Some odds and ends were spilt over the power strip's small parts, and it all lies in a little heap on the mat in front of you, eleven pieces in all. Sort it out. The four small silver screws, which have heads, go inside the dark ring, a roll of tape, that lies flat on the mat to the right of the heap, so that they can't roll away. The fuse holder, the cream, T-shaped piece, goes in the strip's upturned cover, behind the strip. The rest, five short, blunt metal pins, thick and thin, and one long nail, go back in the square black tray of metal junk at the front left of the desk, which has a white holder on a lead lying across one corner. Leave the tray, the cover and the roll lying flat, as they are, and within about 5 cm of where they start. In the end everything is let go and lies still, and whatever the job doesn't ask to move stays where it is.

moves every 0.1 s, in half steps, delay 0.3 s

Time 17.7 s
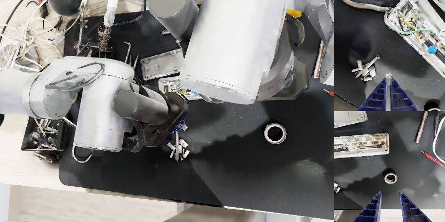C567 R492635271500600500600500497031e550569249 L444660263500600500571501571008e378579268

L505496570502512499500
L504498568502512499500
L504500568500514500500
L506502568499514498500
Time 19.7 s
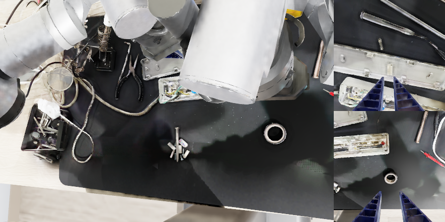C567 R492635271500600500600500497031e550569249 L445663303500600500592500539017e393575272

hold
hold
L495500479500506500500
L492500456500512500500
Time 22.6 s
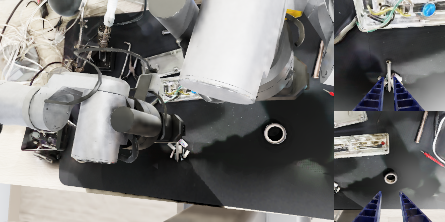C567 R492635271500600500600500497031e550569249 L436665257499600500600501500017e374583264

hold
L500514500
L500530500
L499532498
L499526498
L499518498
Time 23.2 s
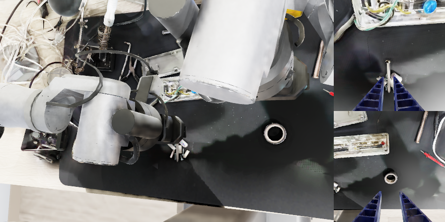C567 R492635271500600500600500497031e550569249 L436667256500600500600500500017e374584263

L499514498
L501510497
L500508500
L500506500500500500494
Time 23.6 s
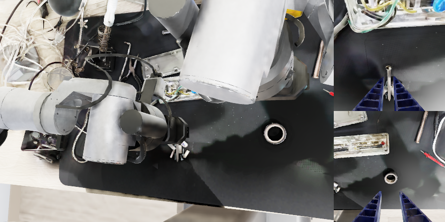C567 R492635271500600500600500497031e550569249 L436672256499600500600501500017e374586262

L500504500500500500494
L501502497499500498491
L501502497499500498493
L500500500500500500495
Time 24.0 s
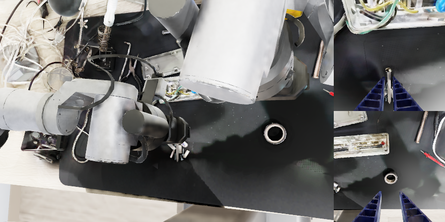C567 R492635271500600500600500497031e550569249 L436673256499600500600501500013e374587262

L500500500500500500495
L500500500500500500495
L500500500500500500504
L500492500
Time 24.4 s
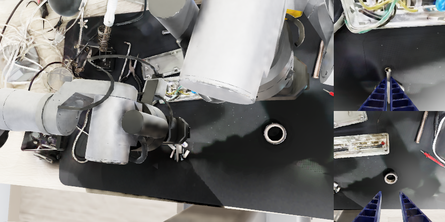C567 R492635271500600500600500497031e550569249 L436673256500600500600500500007e374586262

L500482500
L501460502
L501442504
L503460503
L503488503e499502496
Le498508494
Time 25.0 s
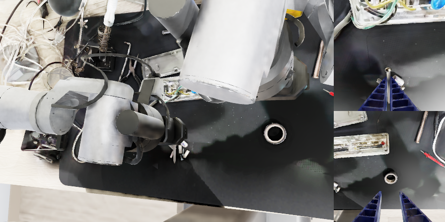C567 R492635271500600500600500497031e550569249 L436668255499600499600501500007e373585263

hold
hold
hold
L477496499500490500500
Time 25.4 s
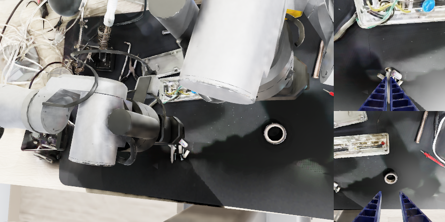C567 R492635271500600500600500497031e550569249 L436664256500600500600500500007e372584263

L453494497500480500500
L437494494500478500500
L438492491499478498500
L437492490500476500500
L438492491500476500500
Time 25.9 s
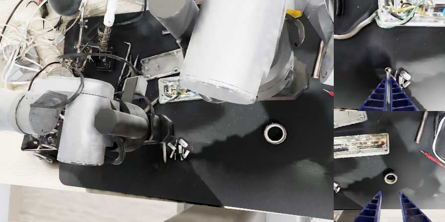C567 R492635271500600500600500497031e550569249 L430664256499600500600501509007e366583261

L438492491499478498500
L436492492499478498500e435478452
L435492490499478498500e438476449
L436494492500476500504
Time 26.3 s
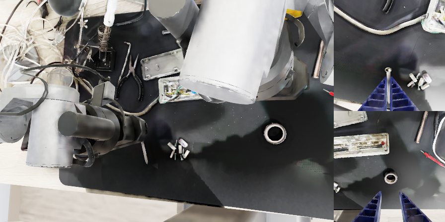C567 R492635271500600500600500497031e550569249 L416662254499600500596501527006e353579254

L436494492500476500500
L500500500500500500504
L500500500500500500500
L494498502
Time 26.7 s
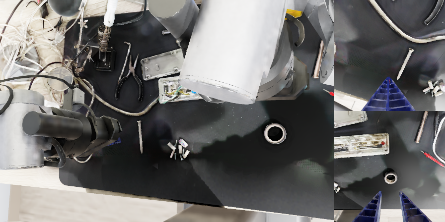C567 R492635271500600500600500497031e550569249 L402661253499600500590500543000e341573246

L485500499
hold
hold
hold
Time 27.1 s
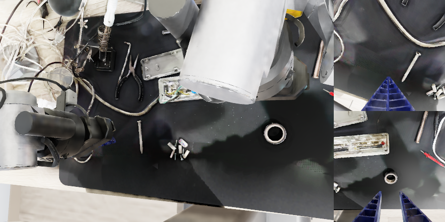C567 R492635271500600500600500497031e550569249 L400661253499600500589501545000e339571244

L518506504499514498514
L532512508499530498514
L521508506500520500510
L515508506500514500500
L520510508500518500500
L522510507500518500500
